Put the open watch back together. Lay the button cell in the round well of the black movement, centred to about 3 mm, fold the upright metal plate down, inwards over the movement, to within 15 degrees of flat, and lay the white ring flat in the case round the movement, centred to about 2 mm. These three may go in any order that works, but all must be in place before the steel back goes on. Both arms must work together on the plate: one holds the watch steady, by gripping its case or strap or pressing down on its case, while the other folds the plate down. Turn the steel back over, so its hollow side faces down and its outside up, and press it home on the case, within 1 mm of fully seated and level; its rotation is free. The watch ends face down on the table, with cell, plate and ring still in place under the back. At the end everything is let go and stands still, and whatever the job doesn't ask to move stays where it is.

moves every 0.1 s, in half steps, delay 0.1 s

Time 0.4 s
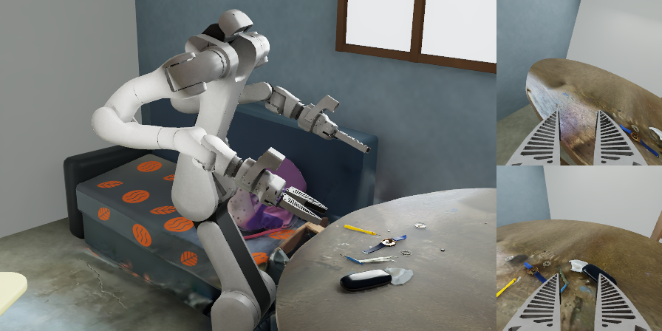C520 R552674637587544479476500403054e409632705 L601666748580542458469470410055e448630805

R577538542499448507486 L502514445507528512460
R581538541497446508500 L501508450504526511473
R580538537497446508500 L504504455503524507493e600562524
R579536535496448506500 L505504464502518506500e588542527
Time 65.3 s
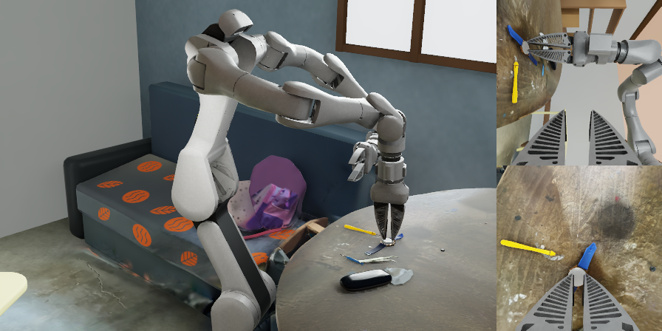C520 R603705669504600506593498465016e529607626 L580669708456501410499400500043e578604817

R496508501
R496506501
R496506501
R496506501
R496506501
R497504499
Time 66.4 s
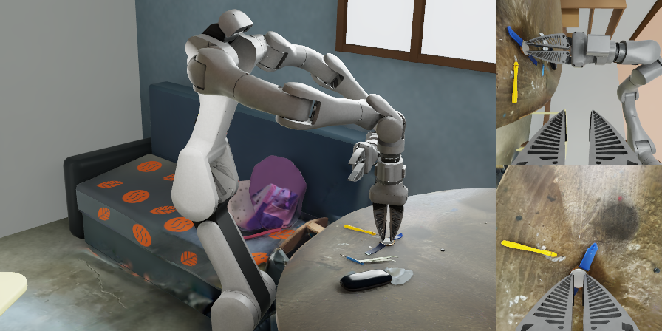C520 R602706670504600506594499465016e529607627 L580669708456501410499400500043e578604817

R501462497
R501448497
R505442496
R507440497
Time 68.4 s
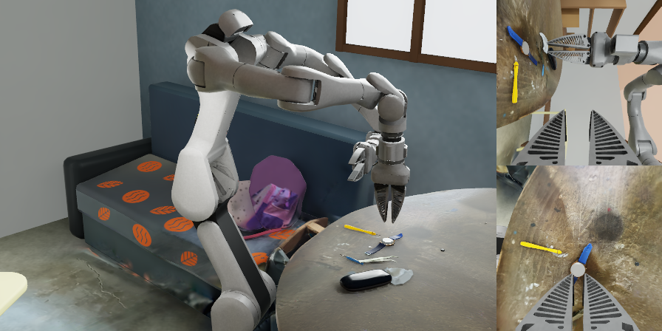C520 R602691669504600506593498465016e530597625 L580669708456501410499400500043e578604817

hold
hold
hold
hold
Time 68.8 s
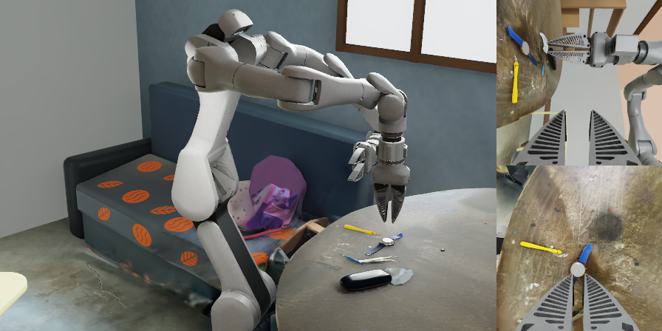C520 R602691669504600506593498465016e530597625 L580669708456501410499400500043e578604817

hold
hold
hold
hold
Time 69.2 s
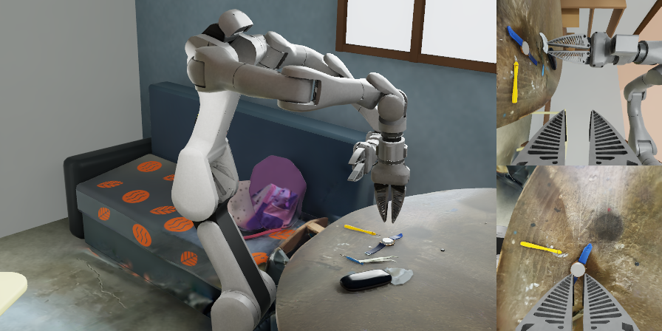C520 R602691669504600506593498465016e530597625 L580669708456501410499400500043e578604817

done
